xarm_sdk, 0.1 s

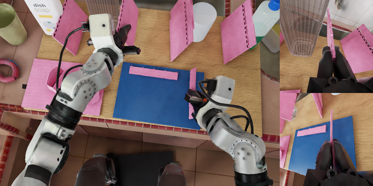R 298 -198 60, 77 16 -62, -18 -88 -44, 2. L 454 -39 121, 83 -36 -42, -22 -92 34, 3. Camera 91 -47 698, 32 -3 -95, -9 -100 0
right.set_servo_cartesian([298.4, -198.3, 60.5, -144.6, -40.1, -36.1])
right.set_gripper_position(23)
left.set_servo_cartesian([454.5, -38.8, 121.1, 141.4, -57.2, 20.5])
left.set_gripper_position(30)

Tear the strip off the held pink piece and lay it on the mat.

right.set_servo_cartesian([297.2, -202.4, 33.2, -145.2, -39.2, -37.9])
right.set_gripper_position(0)
left.set_servo_cartesian([466.7, -36.6, 89.3, 141.9, -58.3, 19.0])
left.set_gripper_position(0)
